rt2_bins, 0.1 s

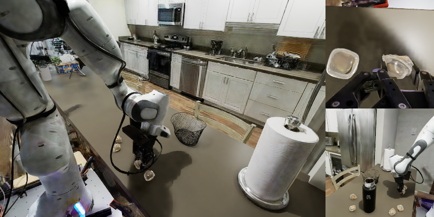R 275 -74 18, -38 0 -93, 0 100 0, 38. Camera -15 -498 594, 62 62 -48, 72 -70 4

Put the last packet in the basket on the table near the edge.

0 128 128 128 128 128 128 145
